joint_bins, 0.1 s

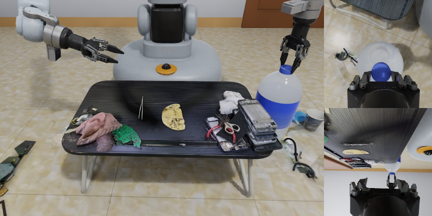R joints -39 25 -26 83 -131 -21 63, 390 -161 405, 8 95 -31, -100 9 0, 74. L joints 114 48 -15 -104 -66 7 20, 320 460 333, -2 3 -100, -93 -36 1, 50. Camera 1103 11 716, -80 -3 -59, -3 100 -1

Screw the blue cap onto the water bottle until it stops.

128 128 128 128 128 128 128 187 128 128 128 128 128 128 128 110
